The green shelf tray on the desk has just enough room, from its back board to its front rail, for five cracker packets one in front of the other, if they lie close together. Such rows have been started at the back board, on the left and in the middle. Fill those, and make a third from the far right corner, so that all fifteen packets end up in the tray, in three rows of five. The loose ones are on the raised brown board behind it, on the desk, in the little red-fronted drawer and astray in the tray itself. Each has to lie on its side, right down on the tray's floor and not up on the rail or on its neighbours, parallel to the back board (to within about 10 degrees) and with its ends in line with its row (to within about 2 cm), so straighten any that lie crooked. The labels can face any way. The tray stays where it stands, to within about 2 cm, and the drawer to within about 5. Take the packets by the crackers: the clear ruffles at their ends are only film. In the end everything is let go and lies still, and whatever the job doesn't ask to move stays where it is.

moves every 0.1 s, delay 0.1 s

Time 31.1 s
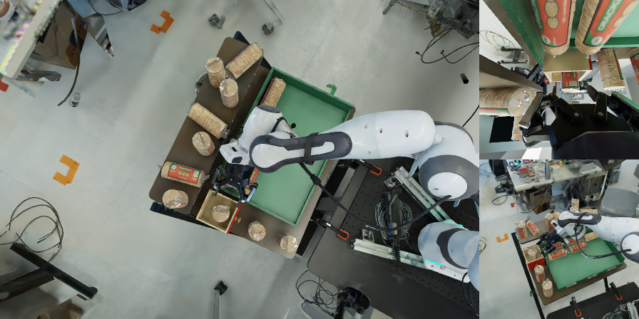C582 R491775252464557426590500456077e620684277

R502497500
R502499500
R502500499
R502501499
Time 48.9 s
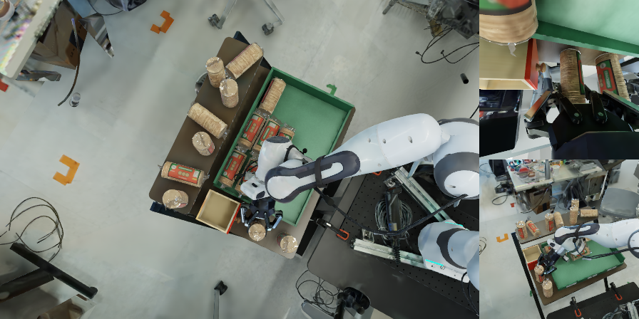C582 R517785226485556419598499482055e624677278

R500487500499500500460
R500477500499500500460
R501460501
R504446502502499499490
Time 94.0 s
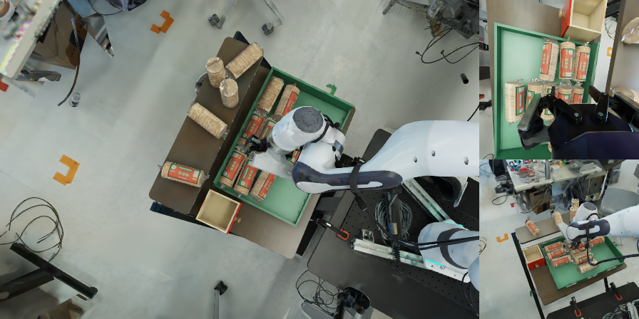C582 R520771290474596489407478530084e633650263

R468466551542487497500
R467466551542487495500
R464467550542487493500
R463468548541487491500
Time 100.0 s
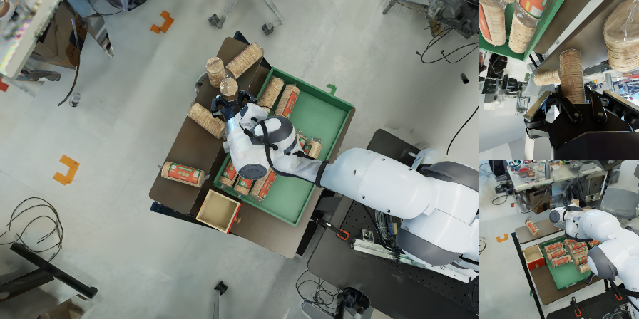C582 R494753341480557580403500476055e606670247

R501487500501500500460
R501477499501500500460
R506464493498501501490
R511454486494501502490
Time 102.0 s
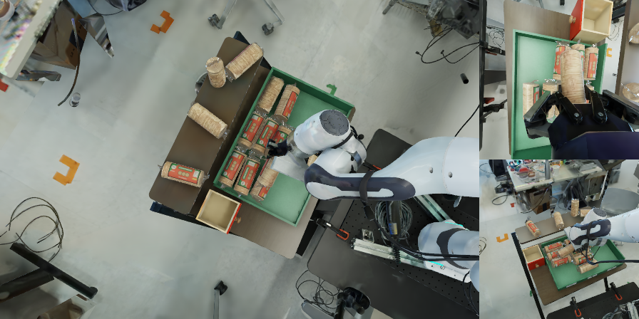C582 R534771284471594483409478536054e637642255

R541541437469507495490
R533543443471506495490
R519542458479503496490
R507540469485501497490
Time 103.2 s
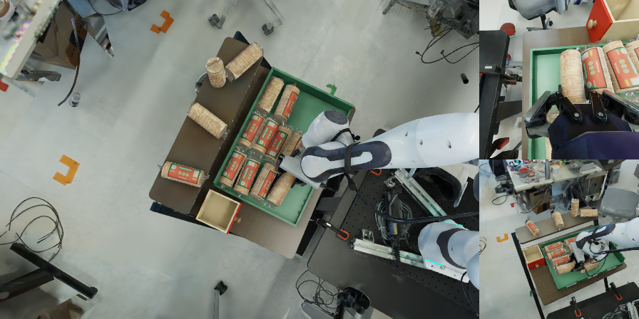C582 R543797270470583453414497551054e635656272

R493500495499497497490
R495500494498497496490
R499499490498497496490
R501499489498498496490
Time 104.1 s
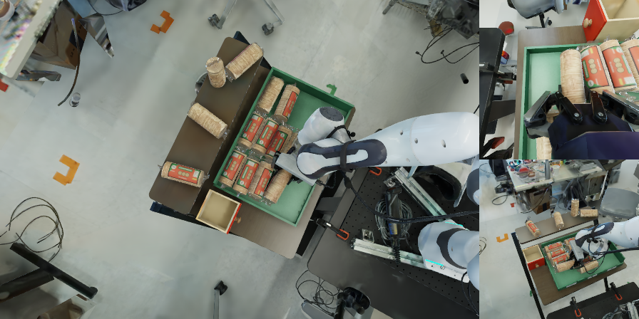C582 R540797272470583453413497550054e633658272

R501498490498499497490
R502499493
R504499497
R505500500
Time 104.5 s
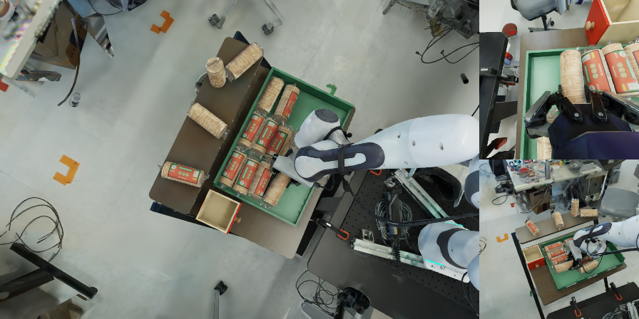C582 R540797269472583451413500549054e632658271

R505499501
R503499501
R502498500
R502498500
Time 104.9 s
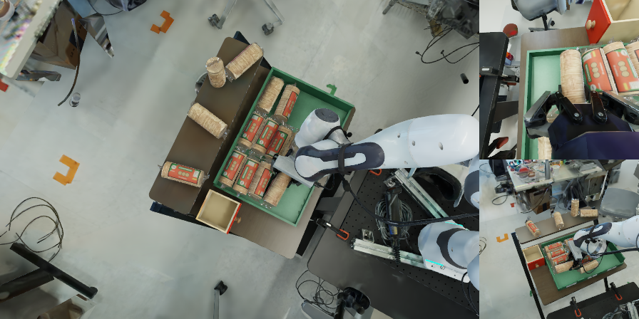C582 R540797270473583451413501549054e632658271

R502498500
R502498500
R502498500
R502498500
R502498500
R502498500
R501498499
R501498499
R501499498
R501499498
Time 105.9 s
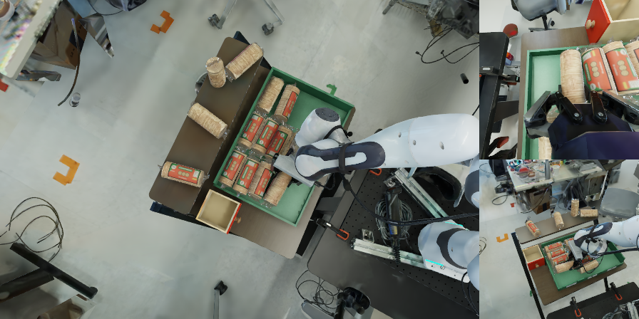C582 R541797270473583451413501549054e633658271

hold
hold
hold
hold
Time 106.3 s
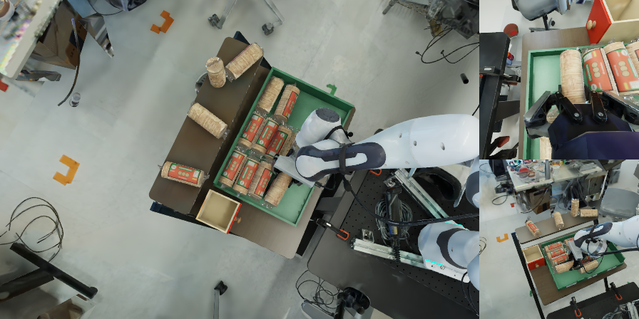C582 R541797269473583451413501549054e633657271

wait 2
R501500500500500501514
R502500499500500501508
R502492499501500501508
R501484500
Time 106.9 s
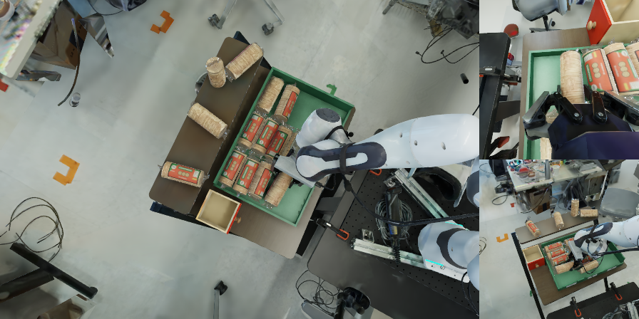C582 R541796269473583451413501549061e633657271

R498468504503499501500
R495454508505499502500
R487451522513496504522
R480452534521493506522
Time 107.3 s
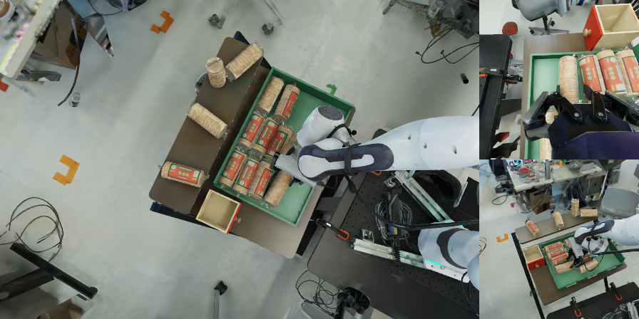C582 R539788271472584453412496547063e635652268

R473461543528490507519
R467469550532488508510
R463475553534487507500
R459477556535487507500
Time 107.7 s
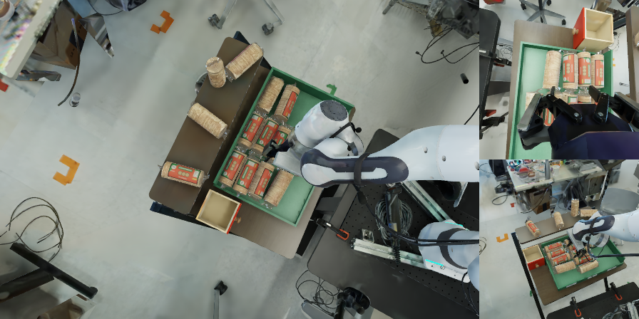C582 R534775282469590470409481537084e637645261

R457477558535486506500
R456476559535487505500
R455475559535487503500
R454475559535487502500
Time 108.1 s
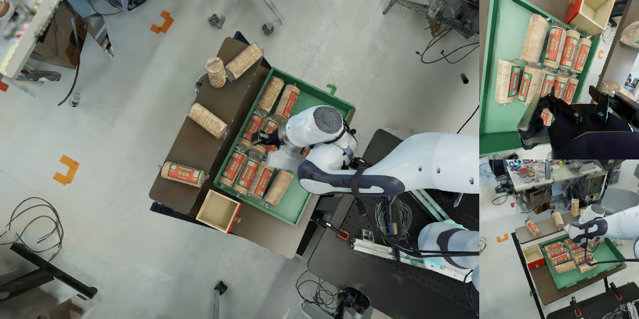C582 R523766300465594502407465509084e632645255

R452476558536487501500
R449478558536487500500
R447481558536487499500
R445482558536487498500
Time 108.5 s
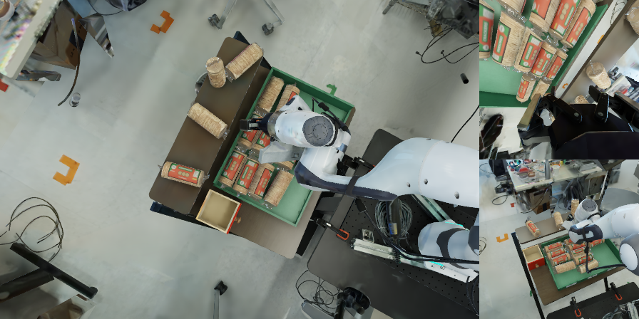C582 R515757315463589527407466487084e627646249

R444483557536487497500
R443482556536487496500
R444484550534488495500
R445485544532489495500
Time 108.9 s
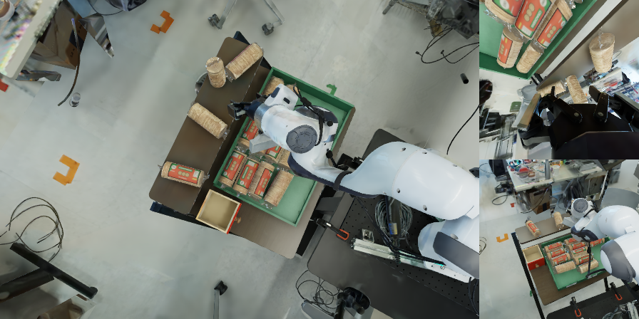C582 R504748334463576553408479466084e616654244

R449489533527490495500
R453492524523491496500
R458495516519492497500
R463496511516492498500
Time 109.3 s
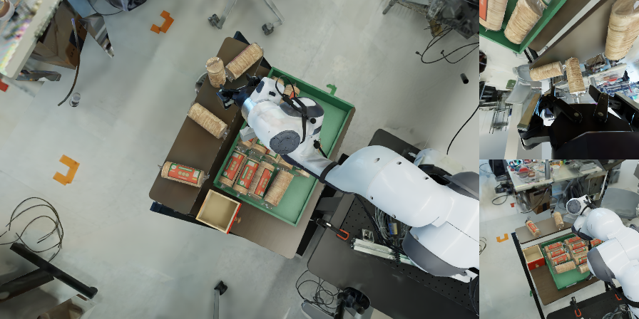C582 R497743346463564568410494457084e608663242

R469499504511493499500
R473502498508494500500
R476503494506495500500
R478504492505495500500
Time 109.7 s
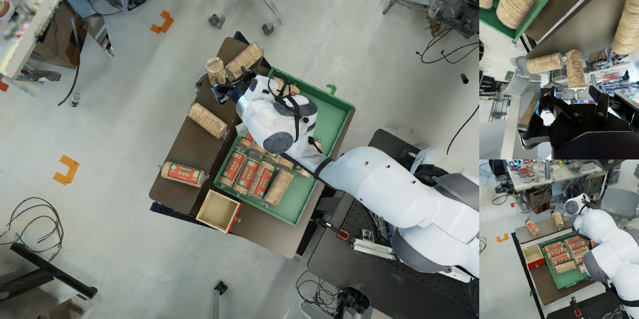C582 R494742350463559572411499455084e605668242

R479504491504495501500
R479505490504495501500
R482505491503496501500
R488505494502497500500
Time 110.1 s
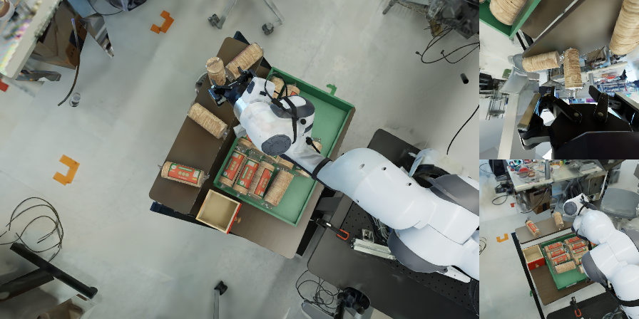C582 R491741349461557572412499453084e604670242

R494502498
R499499502
R502497503
R502497502
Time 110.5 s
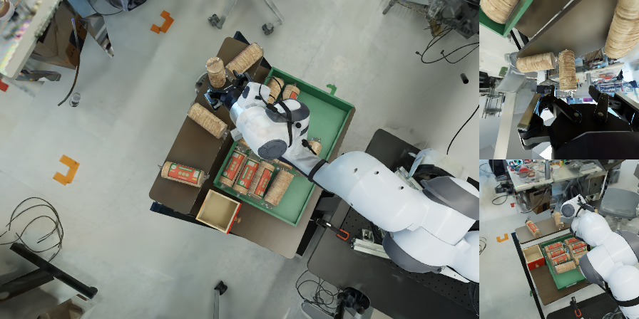C582 R488743347459556573413500451084e602673241

R502499501
hold
hold
hold
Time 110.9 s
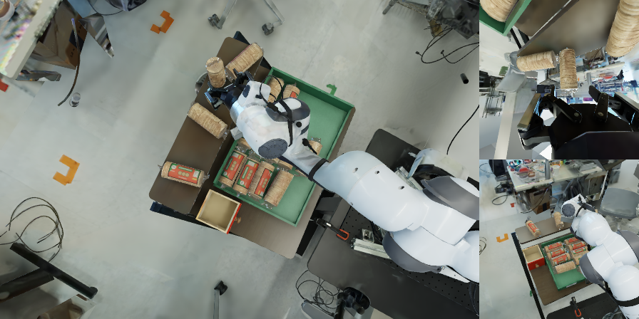C582 R488743348460555573413501451084e602673241

hold
R501500498
R501500498
R501499498
R501499498
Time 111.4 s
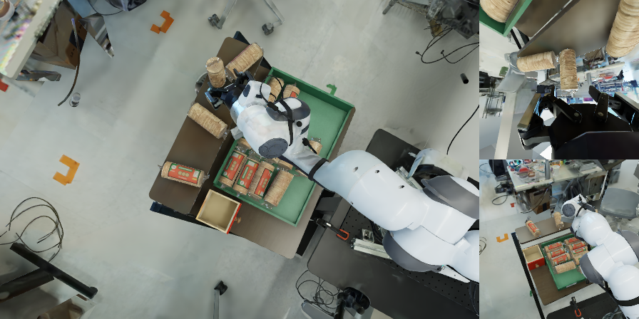C582 R488743348459556573413500451084e602673242

R501499499
hold
hold
R502501500
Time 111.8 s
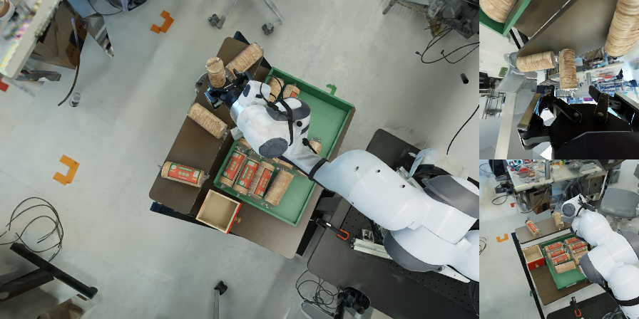C582 R488742348459556572413499451084e603673242

R502501499
R498507507
R493514515
R488520525
R482524533
R480525534
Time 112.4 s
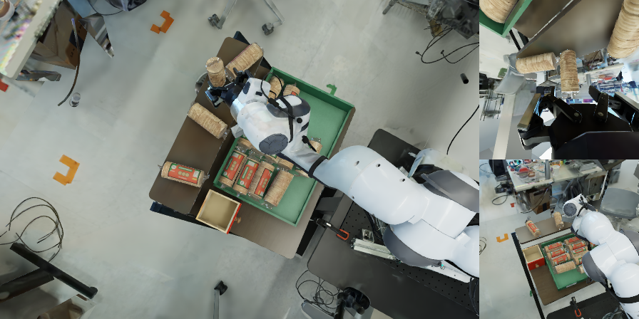C582 R488745350459557571413500450084e603675245

R479525530
R482520520
R484514511
R487510504
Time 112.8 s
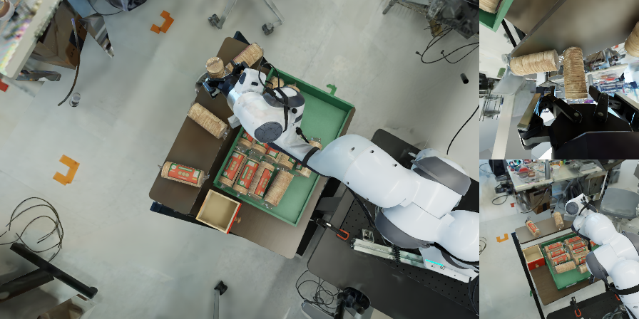C582 R485749358459557571413500450084e603683252

R489508501
R492507501
R493508501
R494507501500501500460
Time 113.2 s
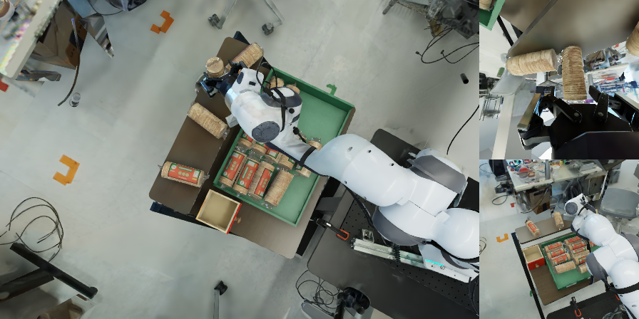C582 R484750359459557572413500451084e602686254

R494503501501501500460
R496499502501500501460
R498497503501500501460
R500496503501500500460
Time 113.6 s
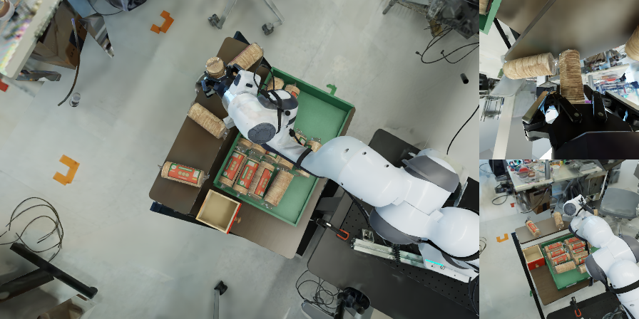C582 R482753358460557572413500451062e602690254

R501497502501500500460
R501487500501500500460
R501477499500500500460
R501458498
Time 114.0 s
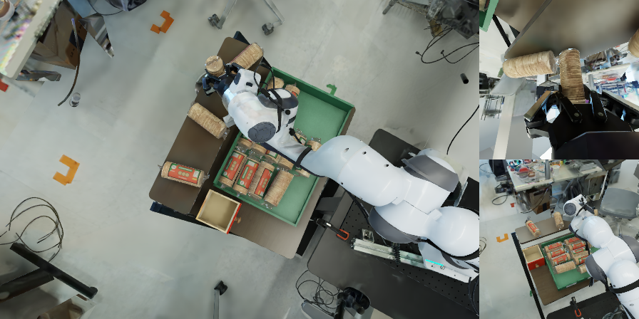C582 R482752359460556572413500451053e602690254

R503442497
R515442491500497492490
R526448485501494485490
R543468476502489475490
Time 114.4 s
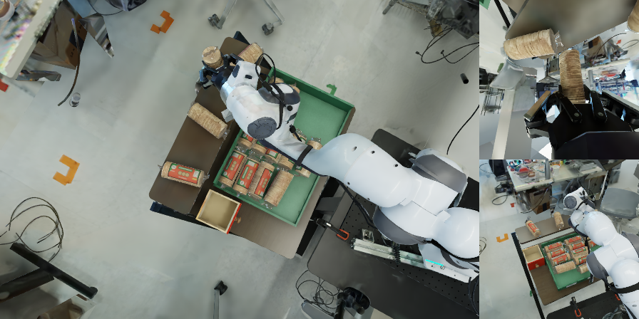C582 R482737361460554574413504450053e603684254

R557483467502485467490
R566498460502482462490
R570506454501480459490
R570514450500478459490
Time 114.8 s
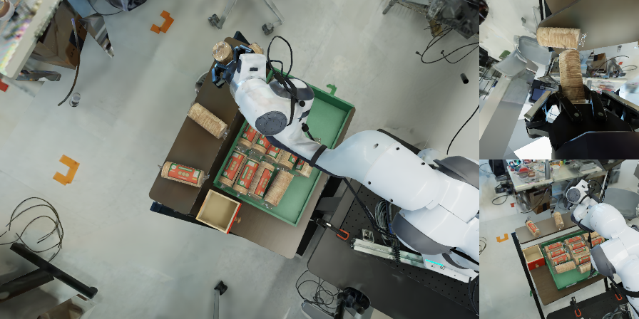C582 R491730361466558574423527443053e607671251

R570519449500476458490
R567527450499475459490
R565532451498474460490
R562537453498474461490
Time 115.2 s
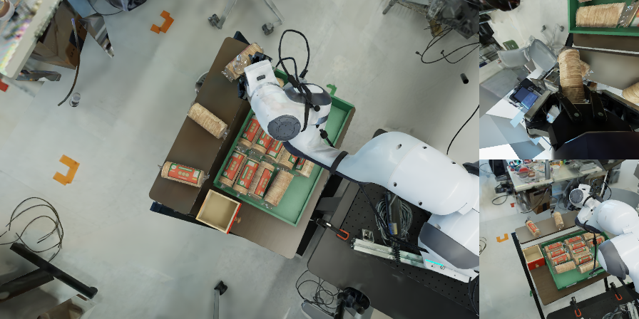C582 R508735354477567570453556432053e614657247

R560539455497473462490
R558540458497472462490
R557539460496472463490
R556538461495471464490
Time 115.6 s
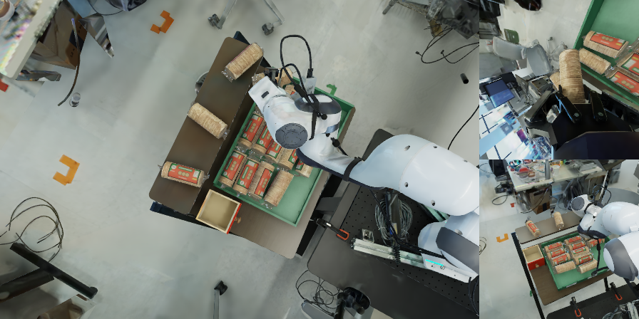C582 R525749346491575565500565424053e619652246

R555537461494471465490
R554536461493470465490
R554535461493470465490
R553535462492470466490
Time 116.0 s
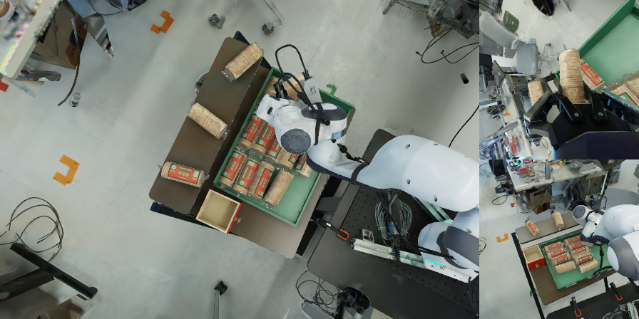C582 R537761342501580561538556426053e620650247

R552534462491470467490
R551533464490470468490
R549532465489470470490
R541535469490473473490
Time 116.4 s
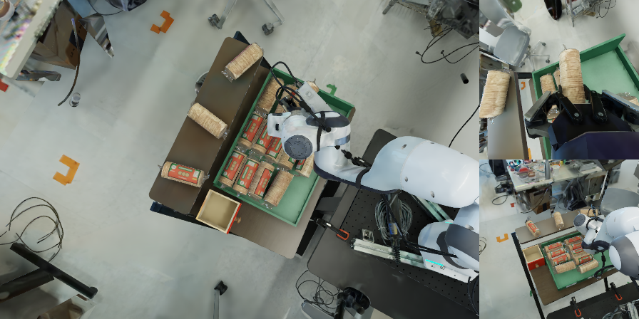C582 R553776335515582555575527440053e621650249

R534538473490476476490
R519539480493482484490
R506539486496487490490
R497532491498492495490
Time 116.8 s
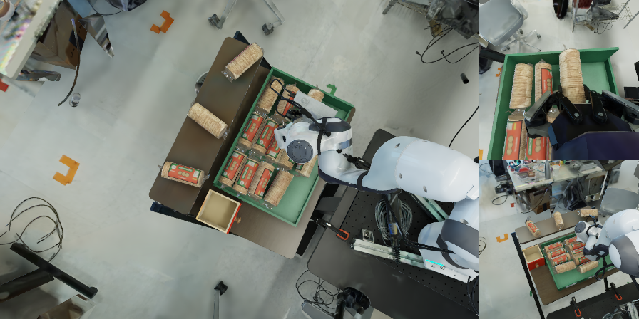C582 R563787330523583551589503455053e620653251

R491525495499494498490
R488517496500495500490
R488511496500496501490
R487507496500496502490
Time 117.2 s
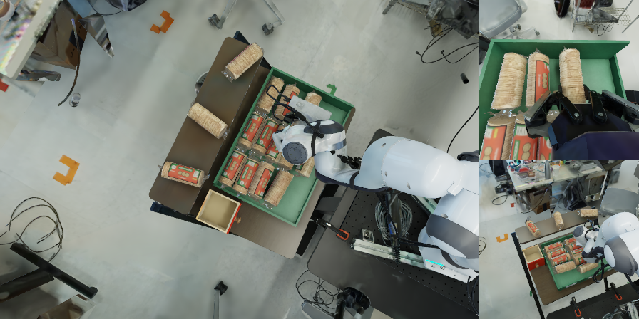C582 R563795330525583550591498458053e616658252

R485505496500497502490
R483502497500497502490
R481501497500497501490
R483500496499497501490
